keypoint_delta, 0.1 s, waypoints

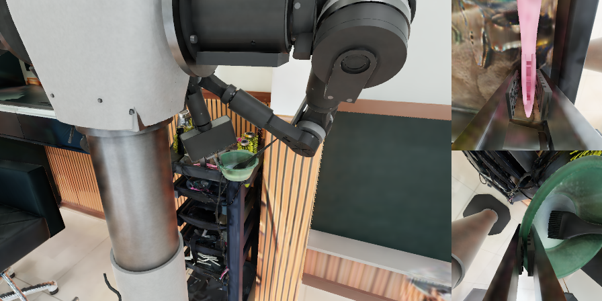R -20 357 702, 27 95 18, 90 -32 29, 4. L -82 448 890, 11 99 -5, -38 0 -92, 19. Camera 462, 0 40 92, 100 1 0

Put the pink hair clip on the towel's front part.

R502500500502499501493502499 L498489499503499504499500495
